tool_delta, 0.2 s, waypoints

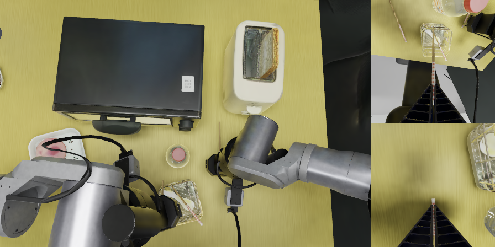R 135 849 -9, -6 97 -23, -100 -5 3, 5. L -25 602 -104, 24 96 -14, 93 -19 33, 5. Camera 872, 4 99 15, 100 -4 0

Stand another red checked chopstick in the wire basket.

R505505485498502502495 L491508502500495496495
